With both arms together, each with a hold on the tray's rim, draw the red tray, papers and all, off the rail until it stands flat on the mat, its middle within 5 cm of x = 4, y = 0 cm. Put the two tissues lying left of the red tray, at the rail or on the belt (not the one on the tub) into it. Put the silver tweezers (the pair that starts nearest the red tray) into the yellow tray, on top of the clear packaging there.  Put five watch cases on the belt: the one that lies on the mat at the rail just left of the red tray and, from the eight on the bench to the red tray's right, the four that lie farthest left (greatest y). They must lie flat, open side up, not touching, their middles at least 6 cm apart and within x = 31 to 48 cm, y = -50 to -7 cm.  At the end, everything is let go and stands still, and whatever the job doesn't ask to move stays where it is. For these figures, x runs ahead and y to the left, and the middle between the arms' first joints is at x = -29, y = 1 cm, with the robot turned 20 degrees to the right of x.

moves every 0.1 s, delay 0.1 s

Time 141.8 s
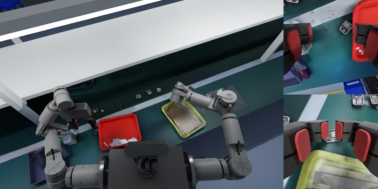C557 R600807447543581539568499427011e606708362 L390791370500600497600500502106e354727341

R494489504
R498498501
hold
hold
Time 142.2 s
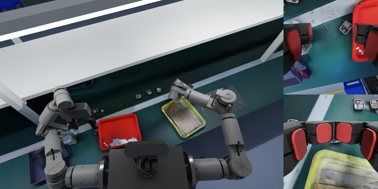C557 R598801449543581540568500427001e604705362 L390791370500600497600500502106e354727341

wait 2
R503502496500498500540
R505504493500497500540
R507504493500498500540
R505504495500498500540
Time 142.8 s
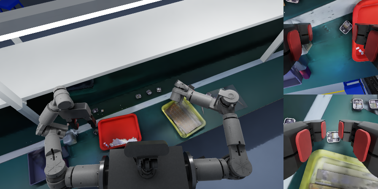C557 R600803447542581541570500428048e608705362 L390791370500600497600500502106e354727341

R504505495500498500540
R504505496500499501529
R503505496500499501516
R503504496
